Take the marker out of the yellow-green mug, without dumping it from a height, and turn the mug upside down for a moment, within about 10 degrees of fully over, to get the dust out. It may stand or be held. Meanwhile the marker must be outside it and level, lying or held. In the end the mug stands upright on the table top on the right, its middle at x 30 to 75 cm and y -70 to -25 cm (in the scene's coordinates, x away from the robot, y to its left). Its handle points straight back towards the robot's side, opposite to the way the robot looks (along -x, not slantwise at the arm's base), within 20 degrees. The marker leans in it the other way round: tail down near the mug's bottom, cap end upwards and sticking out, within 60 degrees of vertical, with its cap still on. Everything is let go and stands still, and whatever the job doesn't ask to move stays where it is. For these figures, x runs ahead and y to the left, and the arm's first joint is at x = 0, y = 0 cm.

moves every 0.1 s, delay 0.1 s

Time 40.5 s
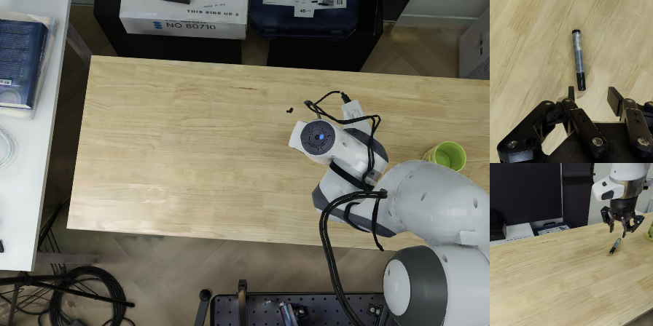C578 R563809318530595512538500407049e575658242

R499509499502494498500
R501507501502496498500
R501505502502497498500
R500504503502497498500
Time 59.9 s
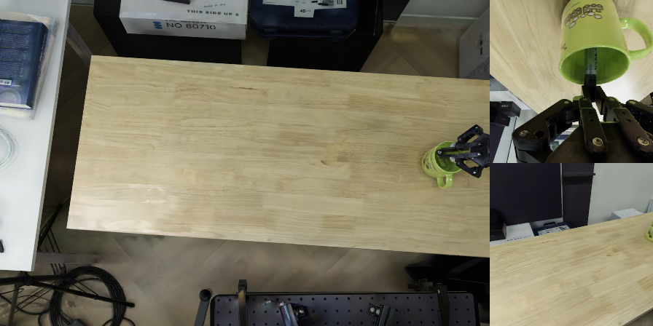C578 R632806317434574509486500401015e625687227

R500498499
R499499499
R499499498
R499499498
R499499498
R499499498
R499499498
R499499498
R499499498
R499499498
R499499498
R499499499
R499499499
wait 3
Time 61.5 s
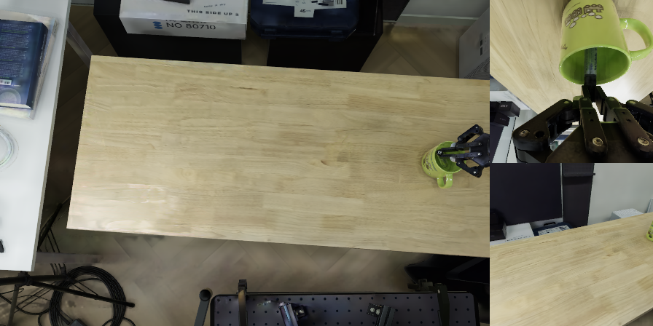C578 R632806317434574509486499401015e625687227

hold
hold
hold
hold
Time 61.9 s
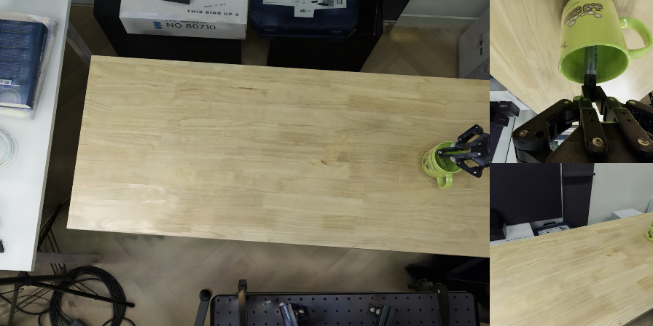C578 R631805317434575508487499401015e625686227

hold
R501501501500501500522
R501502502500501500522
R508486501500500497522
R516470500499500494513
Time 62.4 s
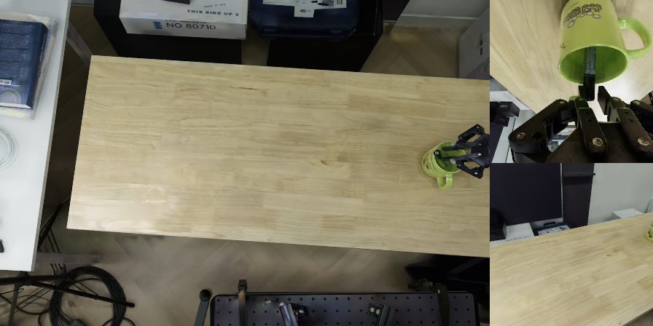C578 R632805317434575509486499401028e624685227

R521451499498500487529
R522439497496500480524
R515441494495500478522
R509449494495501477512
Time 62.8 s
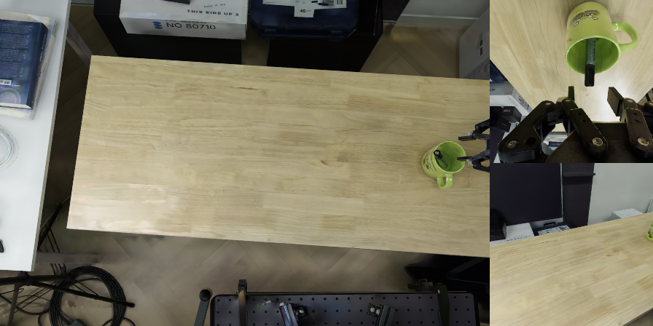C578 R638793318443582508487501401054e620678225

R502470495496501484500
R499488495497501490500
R500501496498501495500
R502507499499501497500
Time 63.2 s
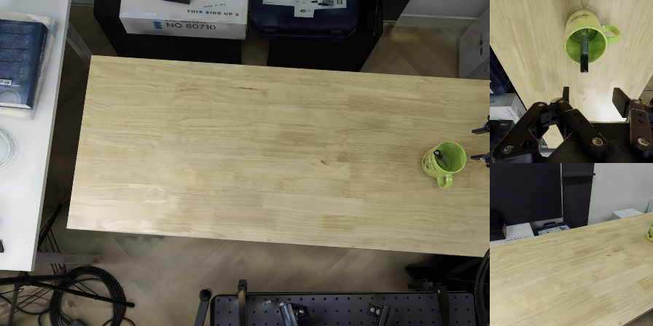C578 R639781316456590505487499401061e612665223

R503508501
R502505504
R501503505
R500502505
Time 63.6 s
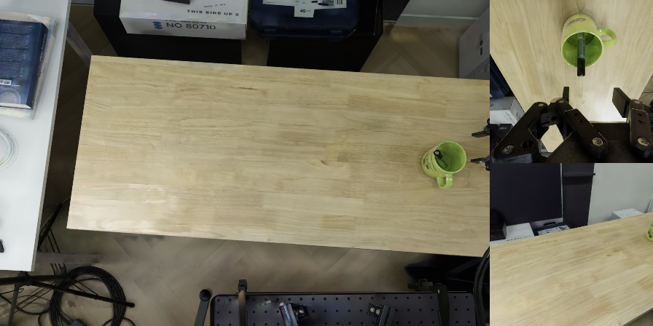C578 R640782315458590505487499401061e611664223

R500501504
R501501503
R501501502
R502501501
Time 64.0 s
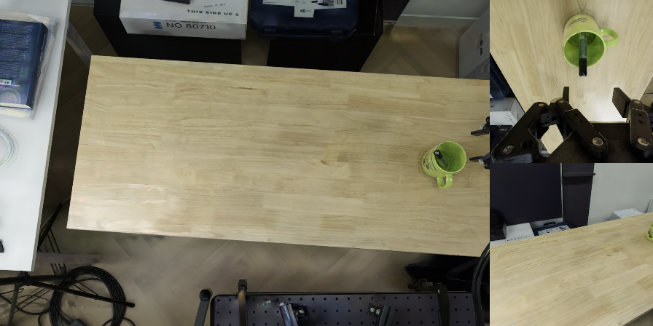C578 R640783316458591505486499401061e611665223

R501501502
R501501502
R501500502
R501500502
R501500502
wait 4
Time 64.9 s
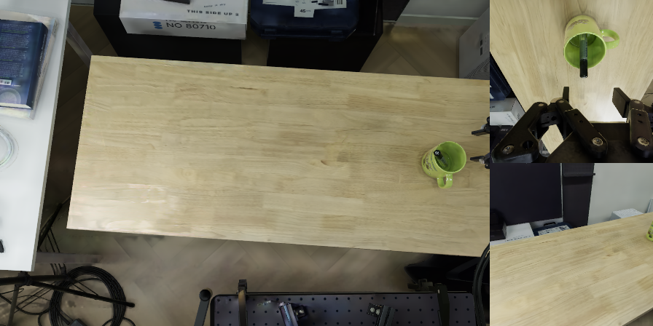C578 R640783316458591505486499401061e611665224

hold
hold
hold
hold
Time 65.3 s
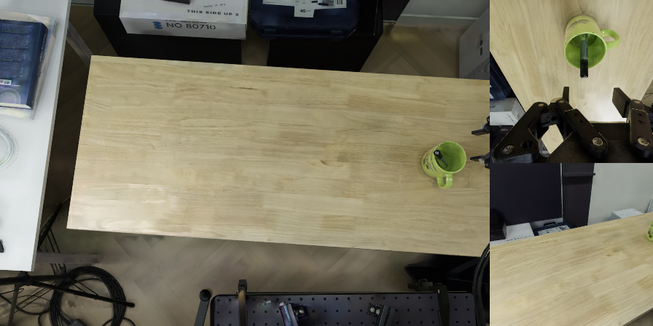C578 R640783317458591505486499401061e611665224

hold
hold
hold
hold
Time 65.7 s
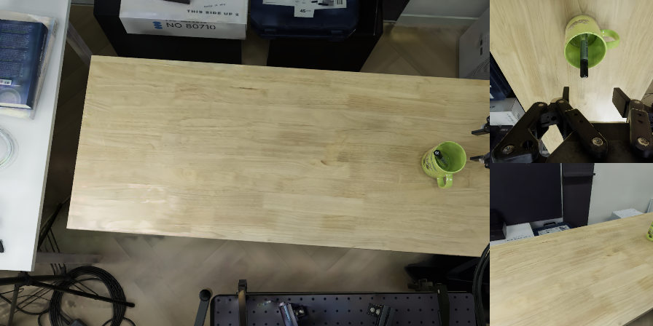C578 R640783317458591505486499401061e611665224

hold
hold
hold
hold
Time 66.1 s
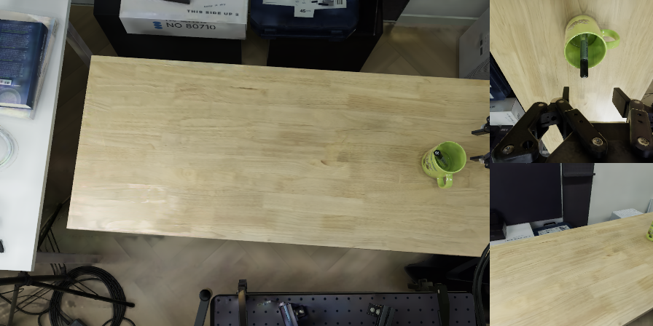C578 R640783317458591505486499401061e611665224

done
